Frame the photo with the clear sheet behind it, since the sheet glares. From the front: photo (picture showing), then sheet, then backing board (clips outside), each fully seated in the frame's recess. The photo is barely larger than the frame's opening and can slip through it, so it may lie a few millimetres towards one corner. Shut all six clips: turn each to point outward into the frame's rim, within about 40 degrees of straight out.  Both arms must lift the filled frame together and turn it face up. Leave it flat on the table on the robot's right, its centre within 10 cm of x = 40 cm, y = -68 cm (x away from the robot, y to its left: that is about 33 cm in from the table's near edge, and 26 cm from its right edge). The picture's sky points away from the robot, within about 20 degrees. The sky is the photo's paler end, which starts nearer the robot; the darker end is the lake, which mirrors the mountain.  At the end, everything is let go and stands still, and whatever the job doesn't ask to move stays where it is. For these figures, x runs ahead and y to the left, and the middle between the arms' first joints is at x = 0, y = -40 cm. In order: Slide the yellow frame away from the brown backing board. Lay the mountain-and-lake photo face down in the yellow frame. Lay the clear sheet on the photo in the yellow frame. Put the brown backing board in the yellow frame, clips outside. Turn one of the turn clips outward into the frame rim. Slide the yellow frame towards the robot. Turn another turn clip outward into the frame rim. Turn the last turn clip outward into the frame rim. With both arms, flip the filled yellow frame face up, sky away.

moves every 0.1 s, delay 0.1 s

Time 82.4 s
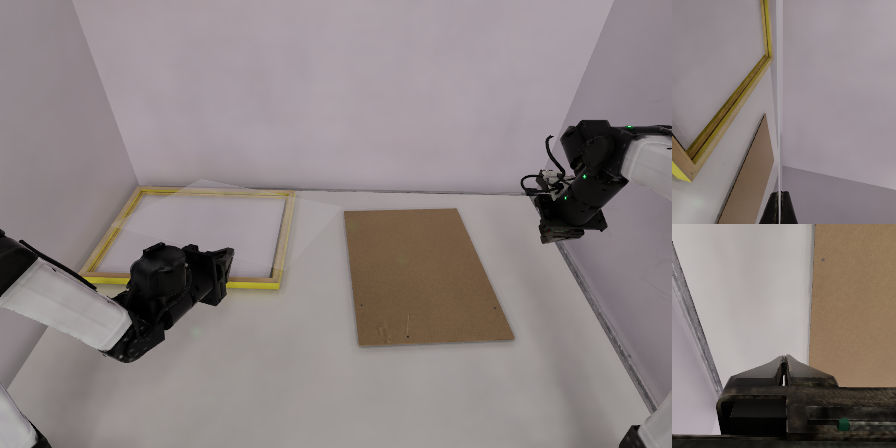C541 R609629395497595530400498495000 L457638395528524593501403525002

L477504516499479498498
L479509512498485499498
L482508513499488499498
L484506513499489498498
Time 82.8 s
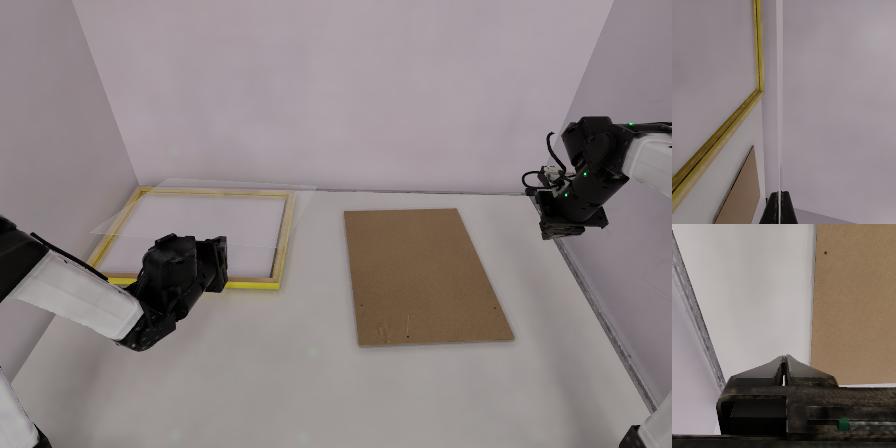C541 R609628396498595531400499496000 L452638400513523596496403524002

L483504512500490498498
L483503511500490498498
L484503510500491499498
L485504509500491499498
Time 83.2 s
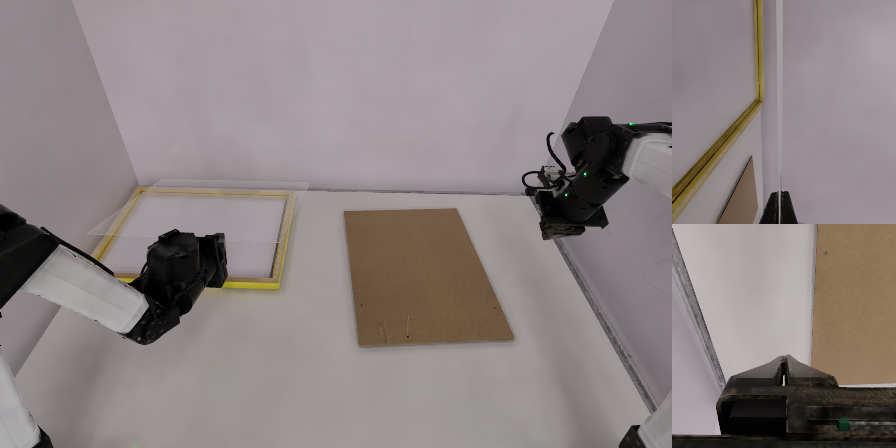C541 R609628396498595531400499496000 L450638403509523597495403524002

L485504509500491499498
L487504507500492499498
L488504504499493498498
L489503502500494498498
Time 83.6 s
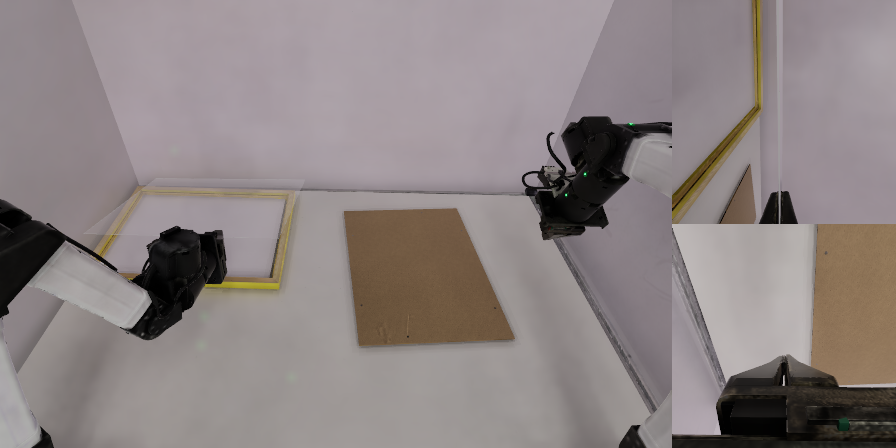C541 R609628396498595531400499496000 L448638405506523597495403523002

L490503502500494498498
L490502502500494499498
L490502502500494499498
L491502501500495499498
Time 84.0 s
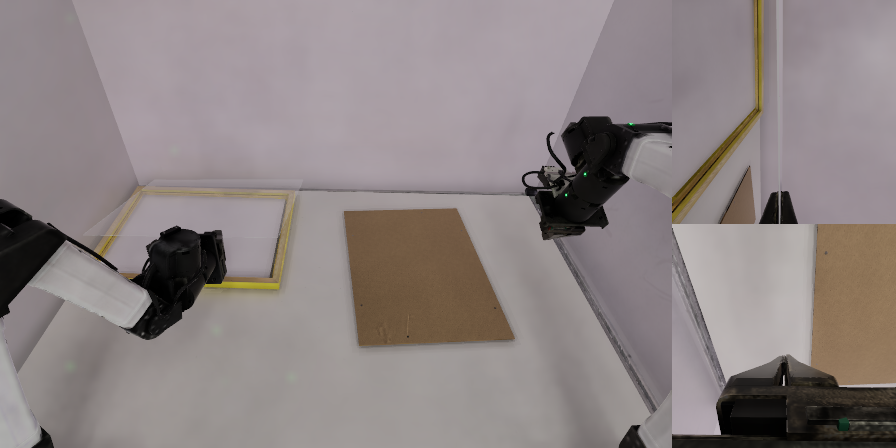C541 R609628396498595531400499496000 L448639405505523597494403524002

L494501501500496499498
L497501500
hold
hold
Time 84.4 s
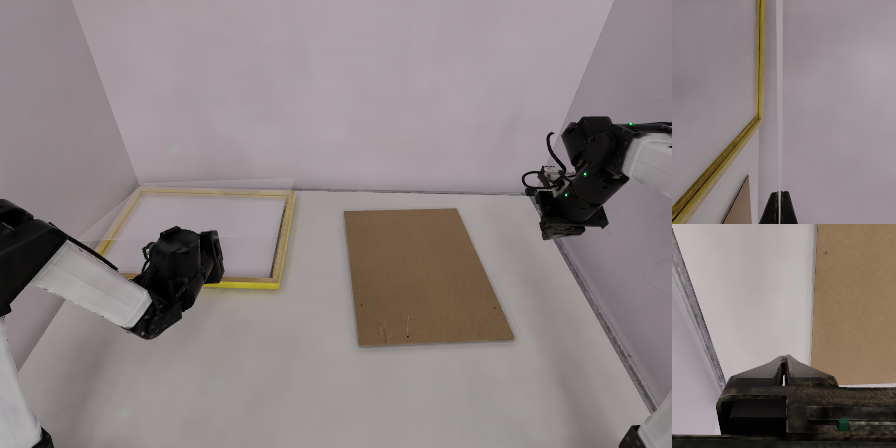C541 R609628396498595531400499496000 L445639405501524597492403524002

hold
L502499500
L502499500
L502499500
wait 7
L500506498
L500511497
L499517496501501500498
L497521494
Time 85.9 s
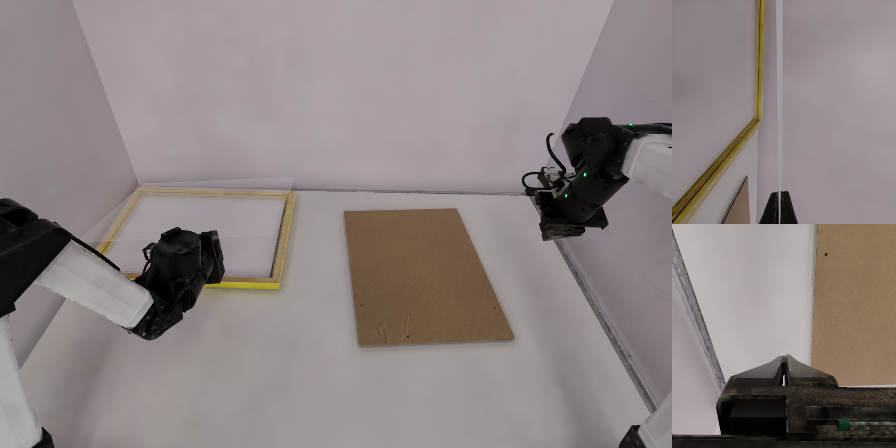C541 R609629396498595531400499496000 L445640406500523597491403523002

L497524493
L496526493
L496523494
L496519495
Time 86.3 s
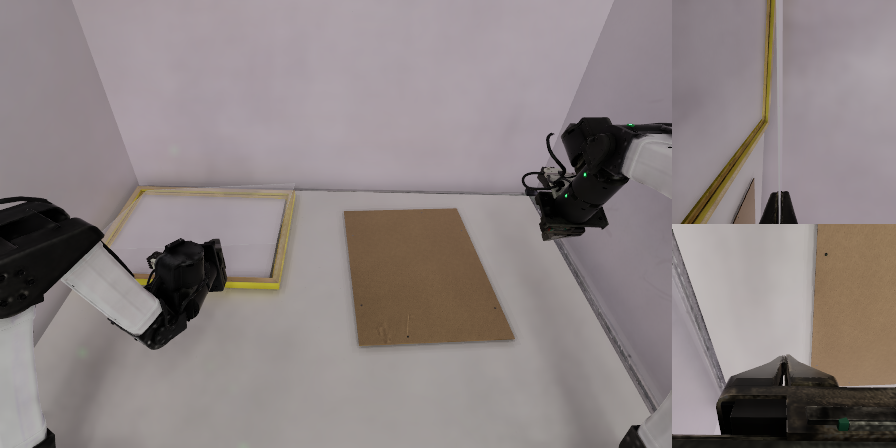C541 R609629396498595531400499496000 L445646406500522597491403522002

L491513494
L486510495
L480509495
L477509496
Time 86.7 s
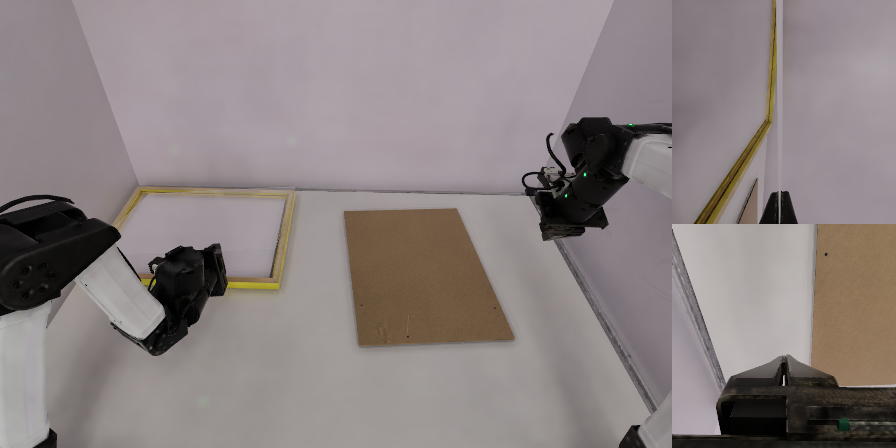C541 R609629396498595531400499496000 L444649406501521598490403521002

L480510495498500503498
L484509494498500503498
L489510493498499504498
L490512492498498504498
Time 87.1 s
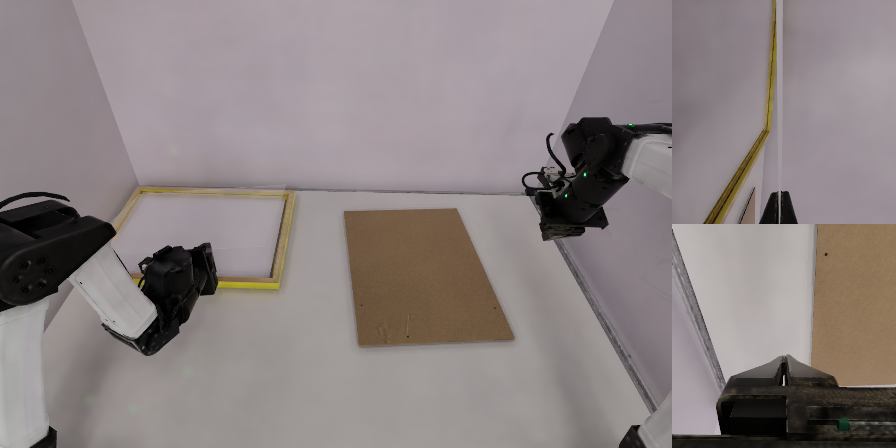C541 R609629396498595531400499496000 L440649407500521598489403520002

L491515493498498505498
L491517492498498506498
L492518492498498507498
L492517492498498508498
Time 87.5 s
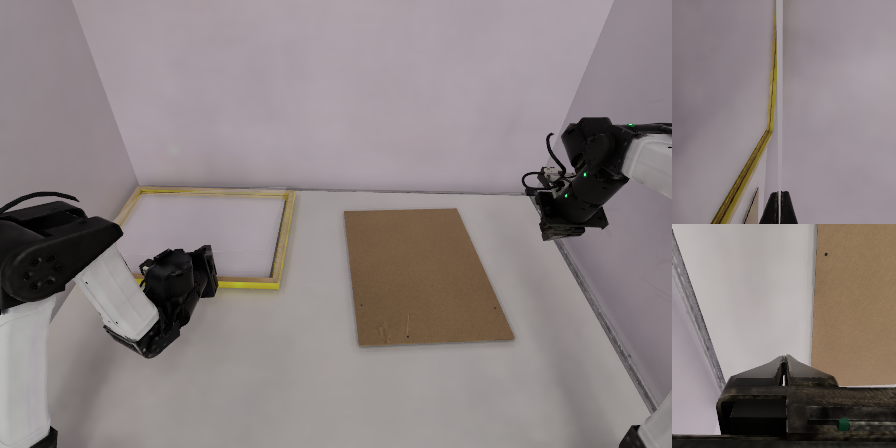C541 R609629396498595531400499496000 L440651407500520598491403520002

L493516493498497508498
L494515494498497508498
L495513496498498507498
L495511500498498506498
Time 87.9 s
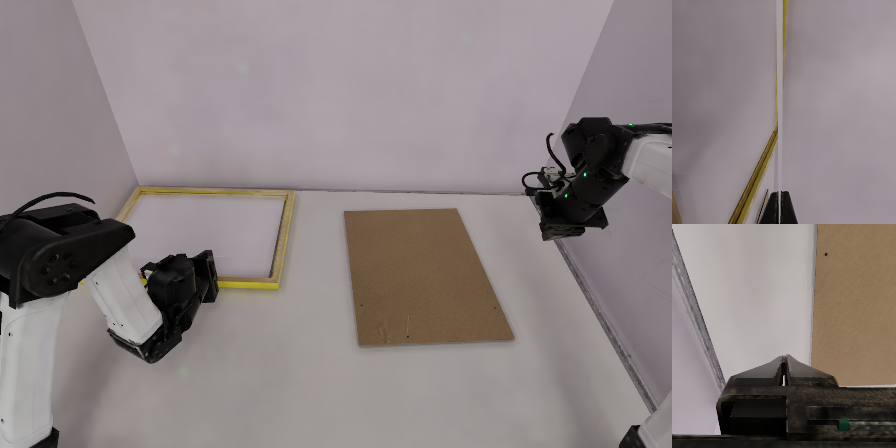C541 R609629396498595531400499496000 L440654406500521598495402521002

L496509503498498504498
L497507506499499503498
L496506504498499503498
L496506504498499503498
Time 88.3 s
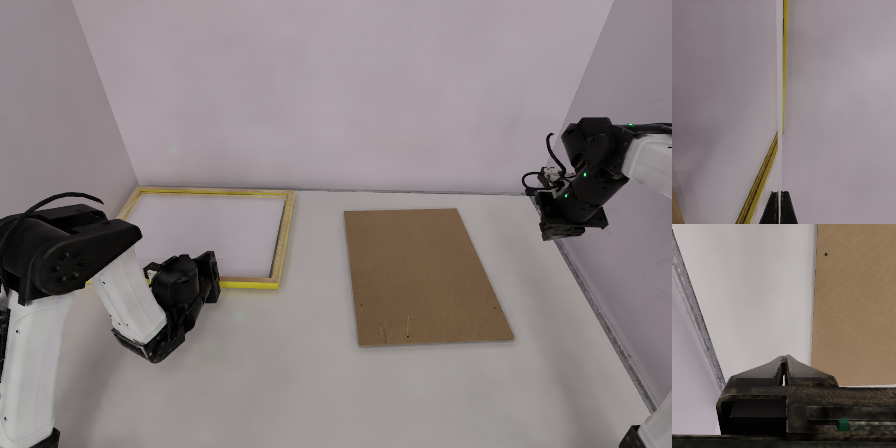C541 R609629396498595531400499496000 L440656407499521598497402521002

L496505505498500503498
L496505505498500503498
L496507505498500503498
L497507504497501503498
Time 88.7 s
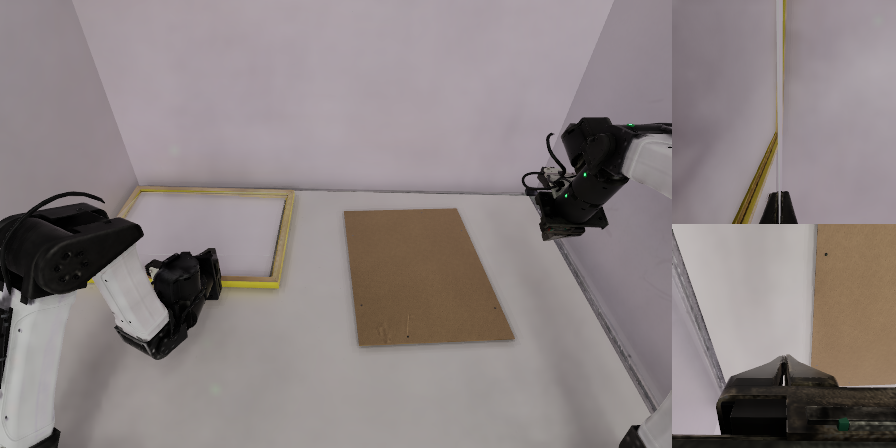C541 R609629396498595531400499496000 L441655409499520598497402520002

L497507503497501503498
L496506502497501503498
L497506500497501503498
L497506500497501503498
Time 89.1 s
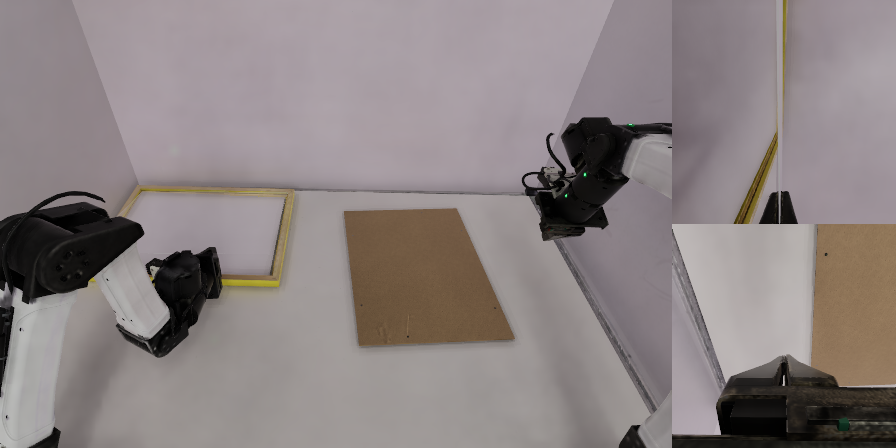C541 R609629396498595531400499496000 L440655410499520598497402520002

L497506500498501503498
L497505500498501503498
L497505500498501502498
L498504499
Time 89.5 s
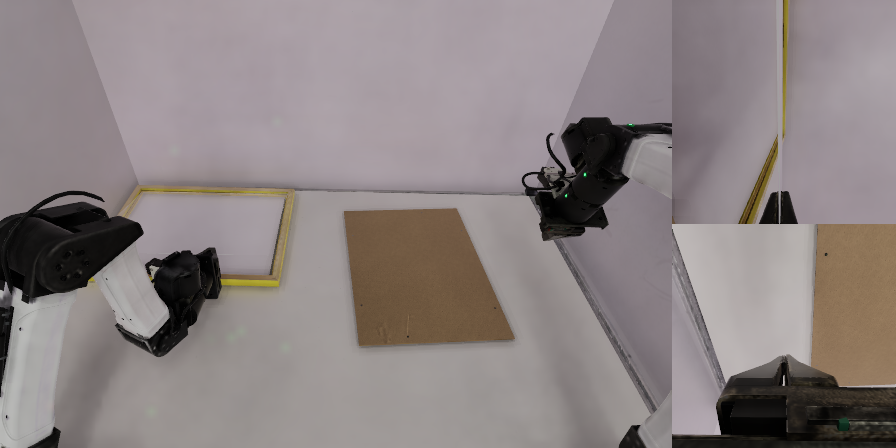C541 R609629396498595531400499496000 L440656410499521598498402521002

L499503499
L500503499
L500502499
L500502499
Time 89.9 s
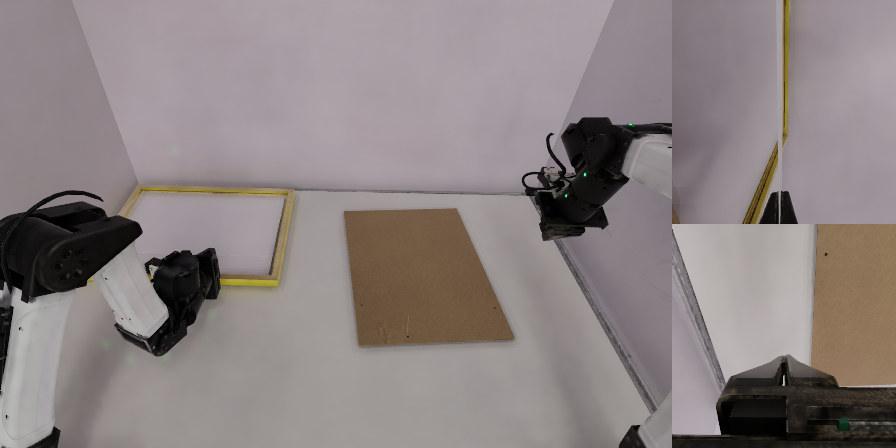C541 R609629396498595531400499496000 L440656410499522598500402522002

L500502499
L499502499
L500502499
L500502499
L500502499
L499502499
L500502499
hold
hold
L500502499
L500502499
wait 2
L500498500500500500514
L500494500500500500512
L500497501491500500517
L500497502484501500507
L500494504478501500512
